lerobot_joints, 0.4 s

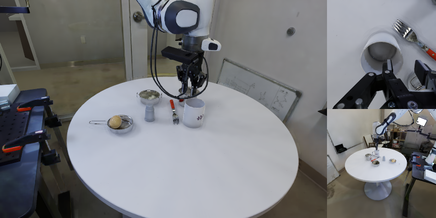R joints -13 48 11 -88 -13 135 -14, 706 -55 134, 0 -1 -100, -29 96 -1, 40. Camera 328 -597 455, 38 76 -53, 91 -42 4
{"j1.pos": -13.3, "j2.pos": 47.5, "j3.pos": 10.7, "j4.pos": -87.7, "j5.pos": -12.9, "j6.pos": 134.7, "j7.pos": -13.9, "grip.pos": 46}

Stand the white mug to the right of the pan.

{"j1.pos": -13.7, "j2.pos": 48.1, "j3.pos": 11.4, "j4.pos": -86.9, "j5.pos": -12.7, "j6.pos": 134.1, "j7.pos": -15.0, "grip.pos": 46}
